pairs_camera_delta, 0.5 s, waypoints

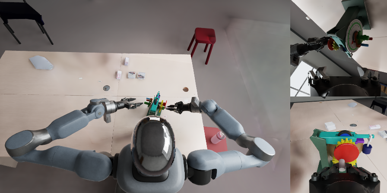R 165 85 1230, -81 7 58, 30 -81 51, 15. L -42 30 1101, 79 -16 60, -61 -32 72, 80. Camera 1247, 1 -52 -85

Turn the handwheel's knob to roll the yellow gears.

R: position x=+6 y=-11 z=+6 rotation rx=+0.4 ry=+0.5 rz=+0.3 grip=-15 | L: rotation rx=-0.1 ry=+0.0 rz=-0.1 grip=+1
